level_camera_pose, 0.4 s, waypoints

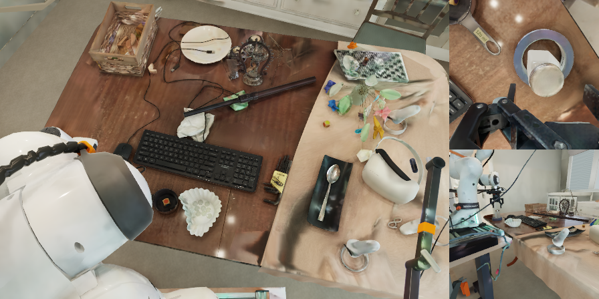R -387 934 325, -1 100 0, -79 -1 -61, 80. Camera 1065, 0 89 45, 100 0 0
R403733331499600500421499439080

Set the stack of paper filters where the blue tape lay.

R444730323512599501411512456080
